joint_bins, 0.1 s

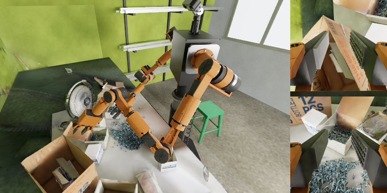R joints 139 -99 -147 -83 6 72 38, 507 118 204, 72 38 -59, 47 -88 1, 36. L joints -121 -68 124 -111 -21 86 34, 650 338 293, 62 -16 -77, -77 -30 -56, 33. Torso joints 84. Base. Camera 335 871 868, -5 -82 -56, -100 6 0

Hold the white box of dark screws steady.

128 128 128 128 128 128 128 123 135 131 129 126 131 115 138 116 128 128 128 128
